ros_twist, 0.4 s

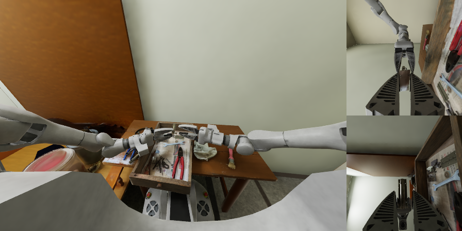R 256 -22 180, 41 91 -5, 1 -6 -100, 48. L 235 41 180, 32 -95 4, 2 -3 -100, 31. Base. Camera -239 22 582, 86 1 -51, 0 -100 -1

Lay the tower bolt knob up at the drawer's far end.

right_twist: {linear: {x: -0.003, y: -0.001, z: -0.005}, angular: {x: 0.00, y: 0.02, z: -0.01}}
right_gripper: {position: 0.048}
left_twist: {linear: {x: -0.009, y: 0.008, z: -0.022}, angular: {x: 0.00, y: 0.04, z: 0.01}}
left_gripper: {position: 0.025}
cmd_vel: {linear: {x: 0.000, y: 0.000}, angular: {z: 0.000}}
